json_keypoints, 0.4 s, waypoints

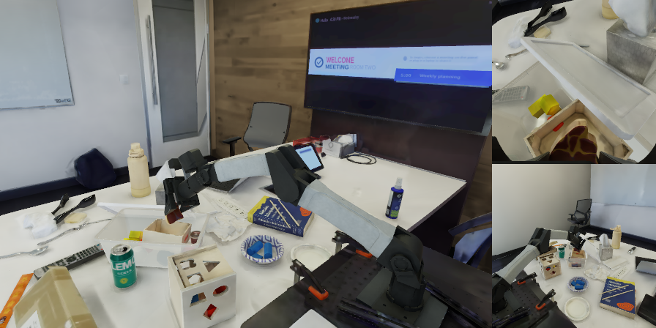R 670 154 158, 77 19 -61, 5 -97 -24, 56. Camera -100 571 642, 67 -65 -34, -69 -72 3
{"arm": {"points": [578.1, 130.9, 231.6, 668.1, 190.9, 167.3, 672.0, 117.1, 148.9]}}

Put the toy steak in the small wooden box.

{"arm": {"points": [589.6, 136.1, 197.1, 681.0, 178.3, 129.4, 683.6, 143.5, 120.8]}}
